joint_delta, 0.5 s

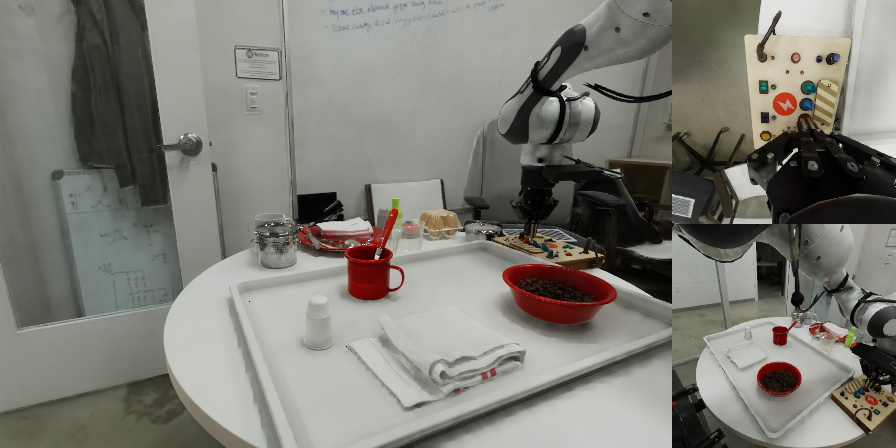R joints -17 56 -14 -74 16 128 -22, 666 -330 58, 1 2 -100, 21 98 2, 1. Camera 128 500 311, 85 -46 -25, -47 -88 -1

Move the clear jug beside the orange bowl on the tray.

R503497492519488475516501
